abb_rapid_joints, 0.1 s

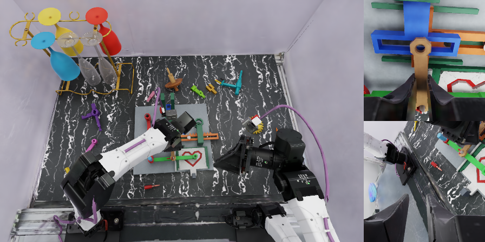R joints 5 49 38 -24 -65 21, 177 -129 234, 26 93 -27, 52 -37 -77, 25. L joints -48 115 84 -50 -12 -52, 272 21 45, 26 3 -96, 10 -99 0, 14. Camera 73 -3 839, 37 -2 -93, -2 -100 1
T_ROB_R: MoveAbsJ [4.9,49.3,38.3,-24.4,-64.7,20.5], vmax, fine, tool0;
T_ROB_R: g_MoveTo 24.5;
T_ROB_L: MoveAbsJ [-47.8,115.4,84.4,-49.6,-12.4,-52.2], vmax, fine, tool0;
T_ROB_L: g_MoveTo 13.9;

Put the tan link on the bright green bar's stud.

T_ROB_R: g_MoveTo 23.9;
T_ROB_L: MoveAbsJ [-48.0,115.1,83.9,-49.3,-12.3,-52.1], vmax, fine, tool0;
T_ROB_L: g_MoveTo 0.0;
